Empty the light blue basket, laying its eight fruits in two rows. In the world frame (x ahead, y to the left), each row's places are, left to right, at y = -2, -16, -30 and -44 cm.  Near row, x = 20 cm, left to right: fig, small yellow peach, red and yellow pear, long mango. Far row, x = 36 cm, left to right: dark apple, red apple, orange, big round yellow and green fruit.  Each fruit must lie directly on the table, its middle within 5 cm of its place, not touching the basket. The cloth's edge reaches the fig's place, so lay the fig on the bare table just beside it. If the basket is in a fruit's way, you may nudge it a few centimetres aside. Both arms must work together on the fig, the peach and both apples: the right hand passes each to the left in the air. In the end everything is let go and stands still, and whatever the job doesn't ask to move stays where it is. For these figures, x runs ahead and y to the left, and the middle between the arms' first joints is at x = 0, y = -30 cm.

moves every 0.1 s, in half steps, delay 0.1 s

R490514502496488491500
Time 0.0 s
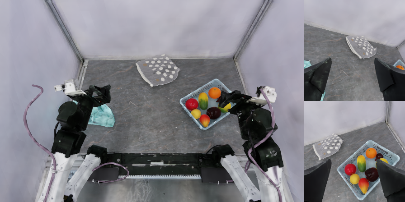C560 R583649344508510599595530489089 L437647356505500600590457496089

R479526503491474482500
R469538506489462472500
R456544505486452467500
R441544506487442464500
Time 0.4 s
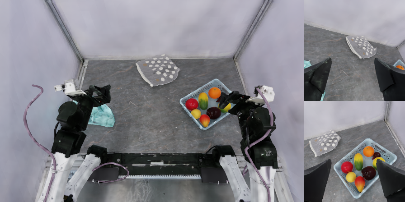C560 R584653344505514599597524491089 L437647356505500600590457496089

R435542504487438462500
R443544505487440462500
R450546506486444460500
R452548505487446462500
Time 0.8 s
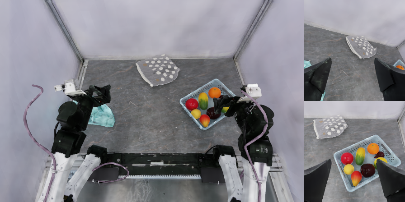C560 R578659345483522596598509515089 L437647356505500600590457496089

R453548504487446462500
R457548503488448461500
R456548501488448461500
R455546499488446461500
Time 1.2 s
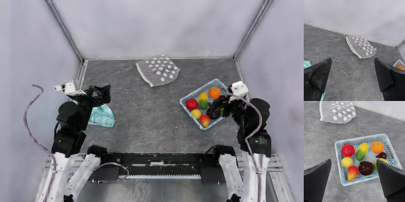C560 R573666347467534588593495536089 L437647356505500600590457496089

R457544498489448463500
R462542498489450463500
R462538498492450464500
R462530498494448463500
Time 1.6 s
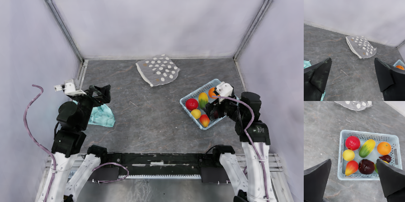C560 R568674348455549575580486558089 L437647356505500600590457496089

R464524499496448464500
R464522499496448464500
R464524499495450467500
R465526497495450467500
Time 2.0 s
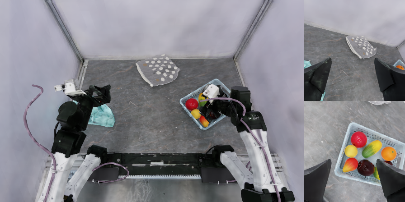C560 R564680348449560561564480574089 L437647356505500600590457496089

R469524499495452467500
R473524499496454464500
R474526501496454464500
R476528500495454465500
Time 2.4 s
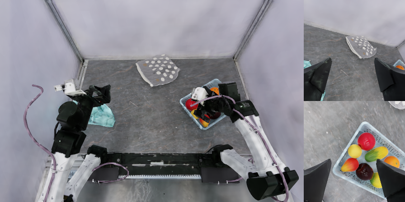C560 R557688349446574540538478590089 L437647356505500600590457496089

R478526501495454465500
R478526501495454465500
R478528501495452465500
R479530499493452466500
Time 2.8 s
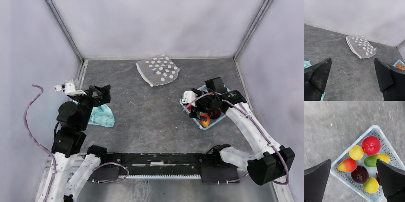C560 R553694350452584524513480597089 L437647356505500600590457496089

R482530500492452464500
R484530499492452464500
R485532496492452464500
R488534494490452465500
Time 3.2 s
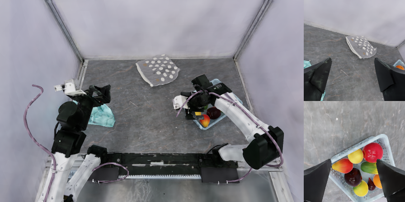C560 R549700352463592508488486598089 L437647356505500600590457496089

R491534495490454465500
R494536496488452466500
R496536495488452466500
R499550494491460471500
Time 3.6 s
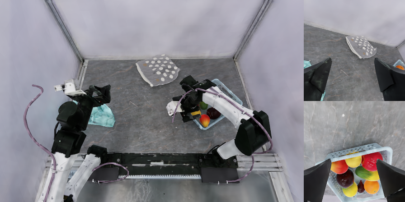C560 R546708353477597496466496594089 L437647356505500600590457496089

R503564492494470478500
R505562491495480485500
R520570500498486490500
R526568512500490496500
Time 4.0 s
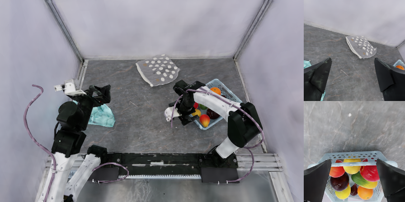C560 R546717352488599489453504588089 L437647356505500600590457496089

R531564519501492497500
R526544517
R524524518
R523508516
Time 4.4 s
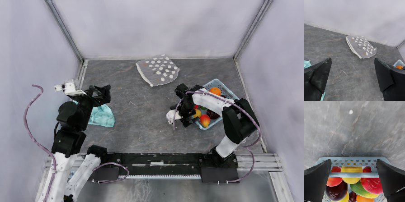C560 R549726354490599488451505587089 L437647356505500600590457496089

R530502512
R536502510
R535502508
R533502504
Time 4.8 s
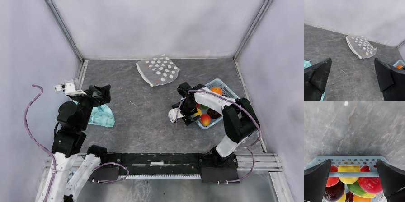C560 R551726357488599490450503587089 L437647356505500600590457496089

R529502504
R528500502
R527500505
R527498505
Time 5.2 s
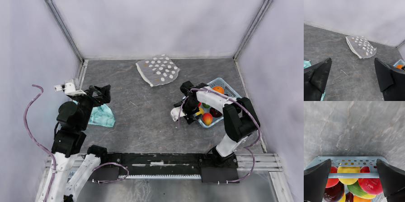C560 R554727359488599490450503587089 L437647356505500600590457496089

R523498502
R518496500
R513496498
R511496495
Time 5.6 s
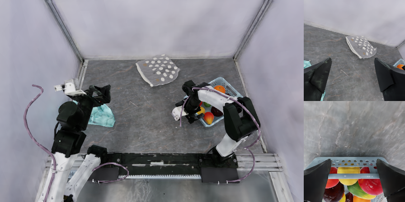C560 R556727360488599490450502587089 L437647356505500600590457496089

R509496496
R511496495
R509496496
R509496496
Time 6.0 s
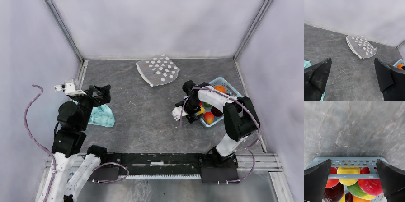C560 R556727360488599490450503586089 L437647356505500600590457496089

R505496497
R503496496
hold
hold
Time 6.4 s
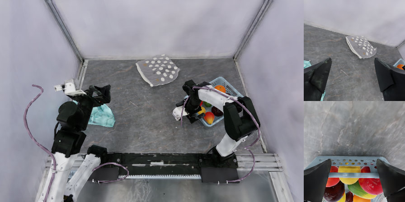C560 R557727359490599489449504586089 L437647356505500600590457496089

hold
hold
R494468496
R488436494
R487412495501512502500
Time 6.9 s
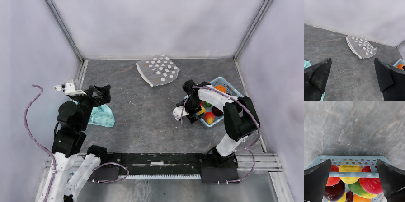C560 R557726359490599488449505586089 L437647356505500600590457496089

R487404491500524504500
R495418485499540507500
R500436482495550509500
R506452488494558510500
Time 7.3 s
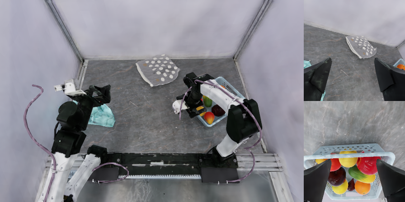C560 R557713361489599492457503590089 L437647356505500600590457496089

R507458497493562514500
R511462508496564515500
R510468513497564517500
R511474515497564517500
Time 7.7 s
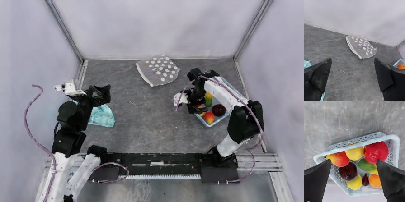C560 R560708362486599494482504598089 L437647356505500600590457496089

R511480519498564519500
R510486522500564518500
R510490526500562518500
R507494530501562517500
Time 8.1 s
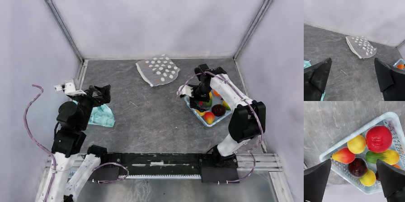C560 R566706364481598497512505599089 L437647356505500600590457496089

R506494537502562519500
R506498541504562518500
R508500545505562520500
R507500548507562519500
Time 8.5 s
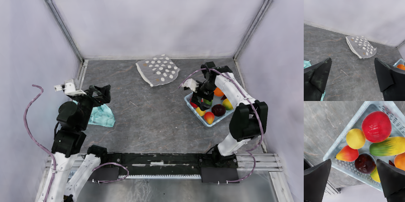C560 R570706366479598501539508592089 L437647356505500600590457496089

R508500549507562519500
R507498552507562519500
R507498552507562519500
R510498553509564518500
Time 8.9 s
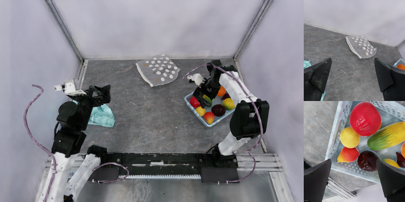C560 R575707369477597507563510577089 L437647356505500600590457496089

R510496553509564518500
R510496555510564517500
R511496557510562517500
R514496558510562515500
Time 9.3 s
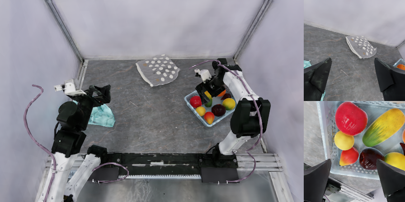C560 R578707372477596513582512556089 L437647356505500600590457496089

R517496559510562515500
R517496560510564513500
R521496559510564513500
R521494559511564510500
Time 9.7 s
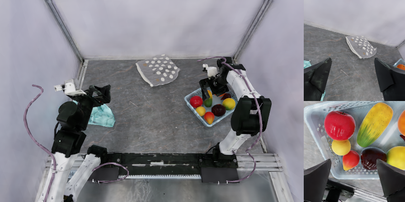C560 R582708376477596519594516530089 L437647356505500600590457496089

R526494561511564510500
R519494553512548507500
R516494552512546507494
R514494549512542507494
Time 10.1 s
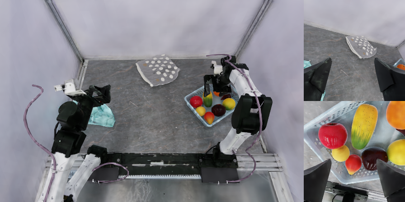C560 R585708379481595523598519505088 L437647356505500600590457496089

R515492550512540506488
R512492545513532505490
R512492545513530505493
R511494541513528505500
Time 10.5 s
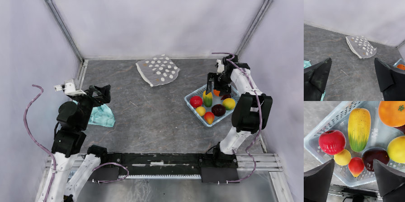C560 R587708382483595526597520490075 L437647356505500600590457496089

R514494544512530503500
R515494546512532503500
R512492545512528503500
R510492540514520502500
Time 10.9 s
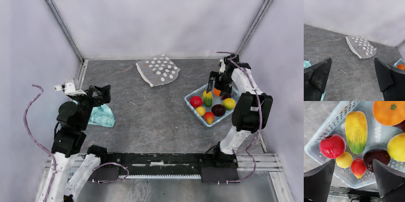C560 R588709383485595527595521478074 L437647356505500600590457496089

R505492535514514502500
R503492534513508500500
R502492532513506500500
R502492532513506500500
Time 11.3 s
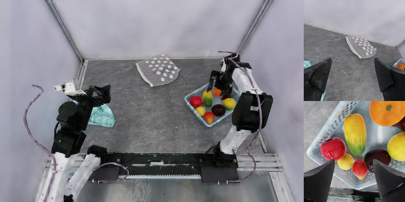C560 R589709384486595528594522474074 L437647356505500600590457496089

R503492530513504500500
R502494523509502500500
R501496515506502499500
R499498507
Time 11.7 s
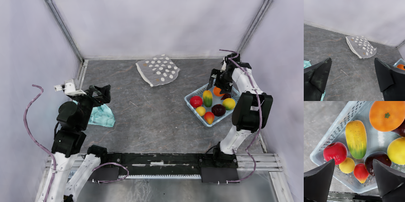C560 R589708388486594533593523473074 L437647356505500600590457496089

hold
hold
R499502494
R499502494
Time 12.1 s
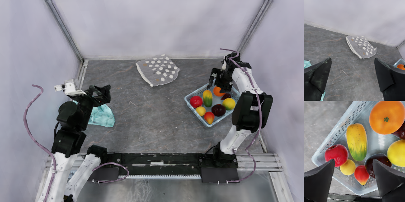C560 R589708389487593534593524472074 L437647356505500600590457496089

R499502494
R499502494
R497502495
R497502495
R499502494
R497502495
R497502495
R497502495
R500502496
R500502496
R500502496
R498502496
R496528497498498496500
R491556500496498491500
R490582502496496486500
R488586517501496484500
R490584527504496485500
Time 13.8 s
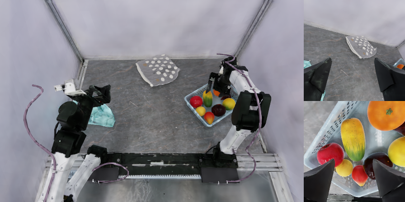C560 R588716385489595529594519472074 L437647356505500600590457496089

R497562530507498488500
R500550533509500491500
R499542531510502493500
R498542529509502496500
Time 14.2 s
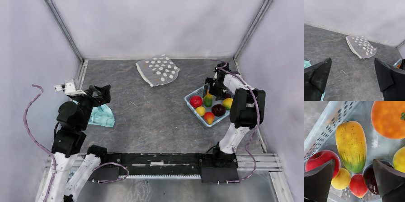C560 R587726385494596527596514474074 L437647356505500600590457496089

R495542522507502497500
R495536522506502499500
R495530522506502499500
R495526522506502499500
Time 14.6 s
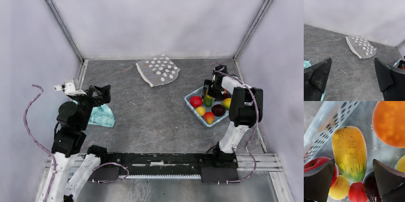C560 R587731386495596528596513474074 L437647356505500600590457496089

R493526519506502499500
R494526516
R494524516
R495518518
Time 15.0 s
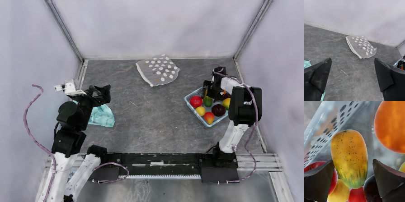C560 R587734387495596529596513474074 L437647356505500600590457496089

R496514515
R496510515
R495508513
R495508513
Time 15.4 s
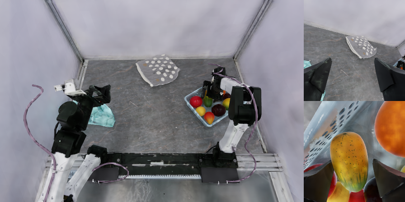C560 R587735387495595530596513474074 L437647356505500600590457496089

R494508512
R496508511
R497504508
R500502504
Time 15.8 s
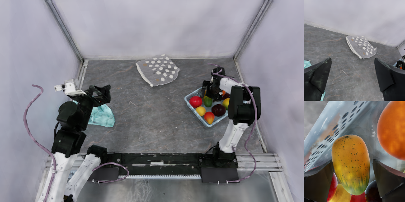C560 R586736388495595530596513474074 L437647356505500600590457496089

hold
hold
hold
hold
